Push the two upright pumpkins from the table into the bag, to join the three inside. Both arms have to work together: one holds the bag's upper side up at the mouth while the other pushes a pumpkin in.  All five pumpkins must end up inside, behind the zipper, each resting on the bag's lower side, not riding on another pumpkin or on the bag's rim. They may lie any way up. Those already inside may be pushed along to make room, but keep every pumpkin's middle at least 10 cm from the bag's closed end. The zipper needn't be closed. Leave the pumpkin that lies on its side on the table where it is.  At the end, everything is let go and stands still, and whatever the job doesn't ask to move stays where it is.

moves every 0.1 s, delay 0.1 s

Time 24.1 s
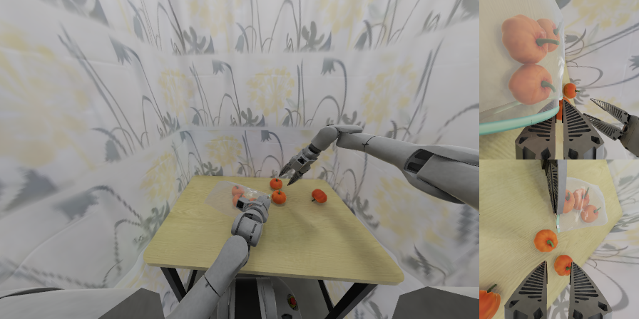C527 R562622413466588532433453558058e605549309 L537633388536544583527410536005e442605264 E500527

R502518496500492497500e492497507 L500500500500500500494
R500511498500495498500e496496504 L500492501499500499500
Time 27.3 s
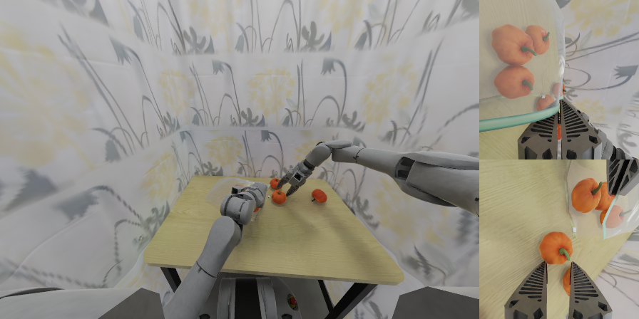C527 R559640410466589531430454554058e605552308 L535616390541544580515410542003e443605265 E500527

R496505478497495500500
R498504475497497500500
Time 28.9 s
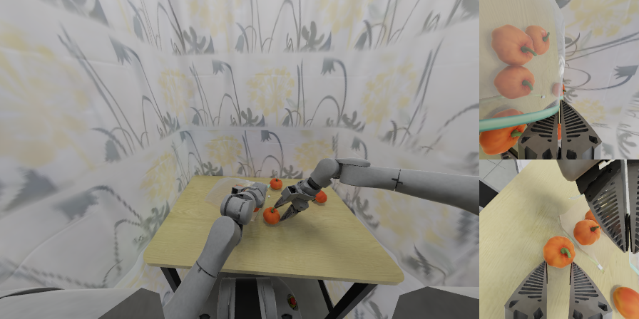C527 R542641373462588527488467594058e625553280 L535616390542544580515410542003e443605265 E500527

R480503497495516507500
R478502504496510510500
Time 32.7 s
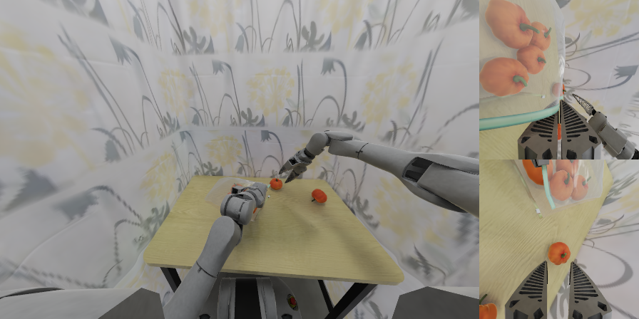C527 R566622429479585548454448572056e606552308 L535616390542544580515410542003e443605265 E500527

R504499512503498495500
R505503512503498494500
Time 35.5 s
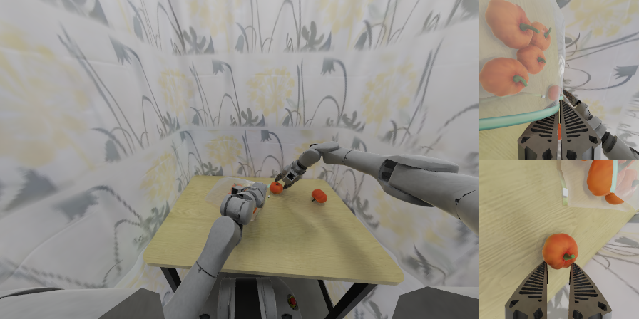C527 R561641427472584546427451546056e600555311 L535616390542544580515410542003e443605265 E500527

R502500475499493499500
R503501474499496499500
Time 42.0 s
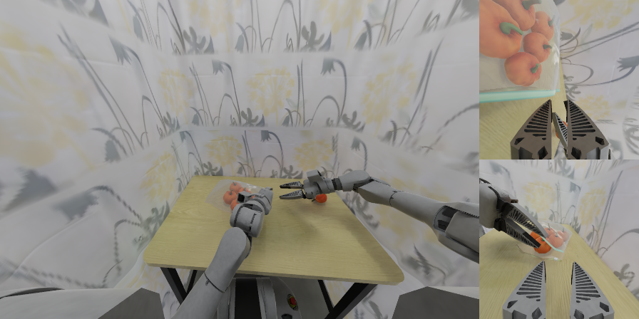C527 R554624400420546537532481593066e612571287 L541620385540543581519410539037e447606261 E500527

L506494495
L503492497
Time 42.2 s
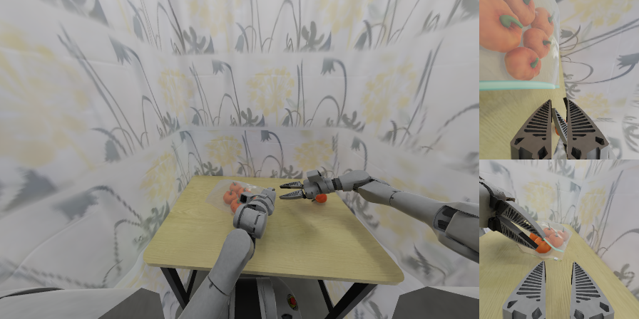C527 R554624400420547537532480593066e612571287 L543619384540544581519410539037e449606260 E500527

L502491498
L502492499
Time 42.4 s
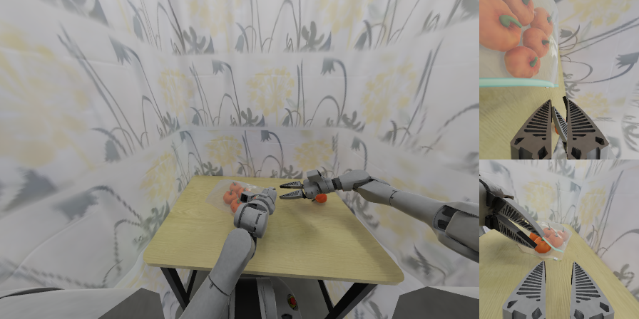C527 R554624400420547537532480593066e612571287 L543618383540544581519410539037e449606260 E500527

L502493499e509500495
L502493499e510500494
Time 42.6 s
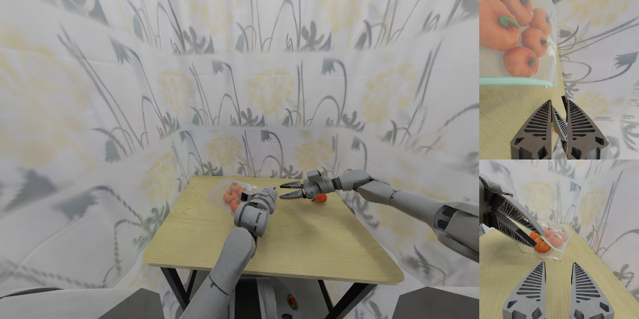C527 R554624400420547537532480593066e612571287 L543616383540543581519410539037e451606260 E500527

Re504494500 L501495498
Re504494500 L500496499
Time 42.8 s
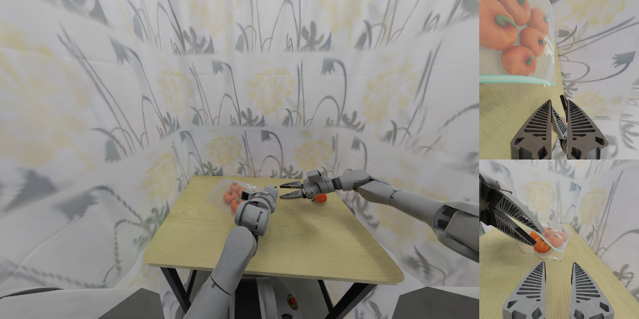C527 R553626399420547536531481593066e612570288 L544615383540543581519410539037e452606259 E500527

R502495503 L500497499
R501499501 L500498500
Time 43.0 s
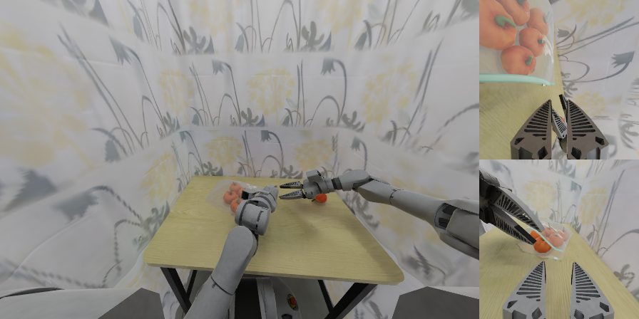C527 R554623401420547538531479593066e613569288 L544614383540543581519410539037e452606259 E500527

R500504497
R499504497
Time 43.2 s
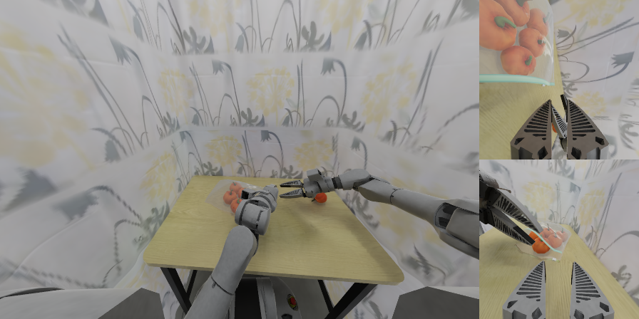C527 R554624401420547537531480593066e613569288 L544614383540543581519410539037e452606259 E500527

hold
hold
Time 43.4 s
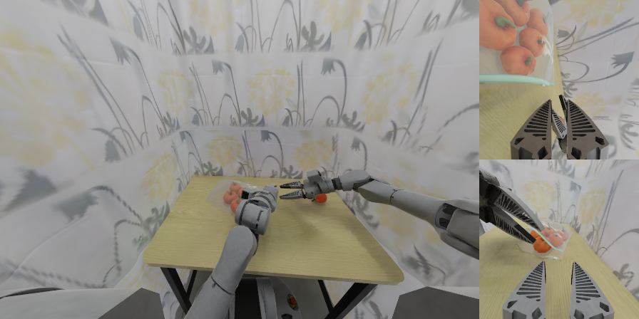C527 R554625400420547537532480593066e613569288 L544614383540543581519410539037e452606259 E500527

hold
hold
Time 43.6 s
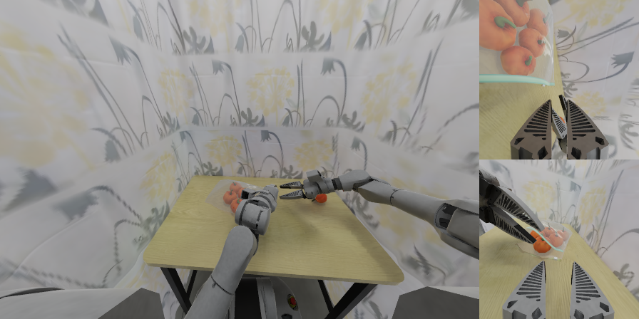C527 R554624400420547537532480593066e613569288 L544614383540543581519410539037e452606259 E500527

hold
hold
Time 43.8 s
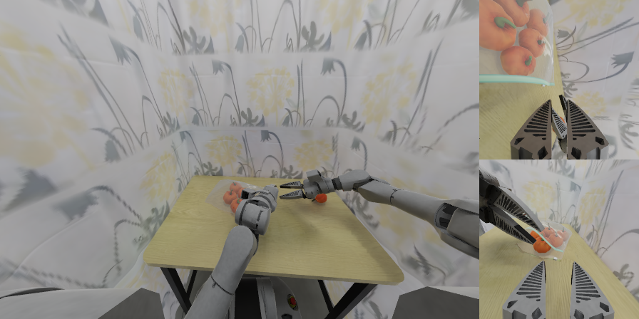C527 R554624400420547537532480593066e613569288 L544614383540543581519410539037e452606259 E500527

hold
hold
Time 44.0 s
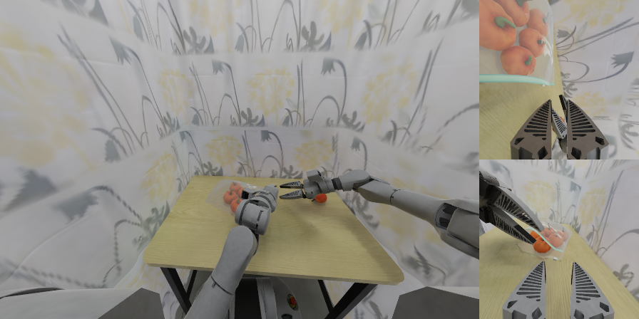C527 R554624400420547537532480593066e613569288 L544614383540543581519410539037e452606259 E500527

hold
hold
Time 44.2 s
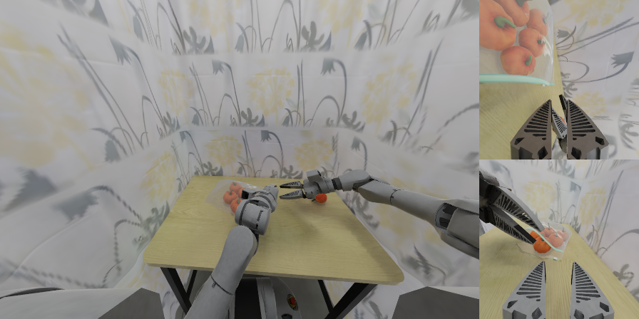C527 R554624400420547537532480593066e613569288 L544614383540543581519410539037e452606259 E500527

hold
hold
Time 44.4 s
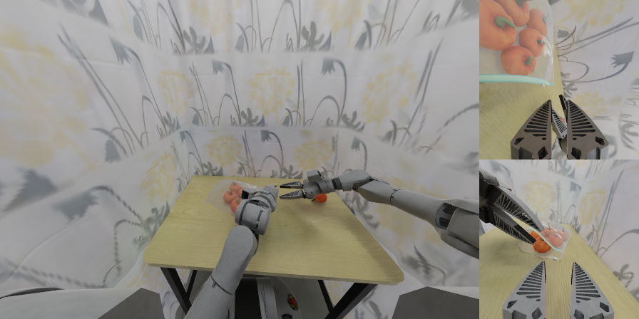C527 R554624400420547537532480593066e613569288 L544614383540543581519410539037e452606259 E500527

hold
hold
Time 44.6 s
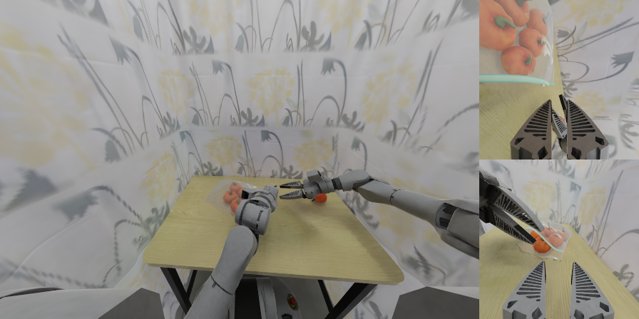C527 R554624400420547537532480593066e613569288 L544614383540543581519410539037e452606259 E500527

hold
hold
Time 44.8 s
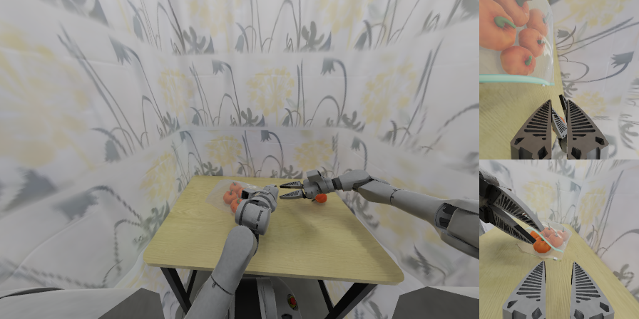C527 R554624400420547537532480593066e613569288 L544614383540543581519410539037e452606259 E500527

done
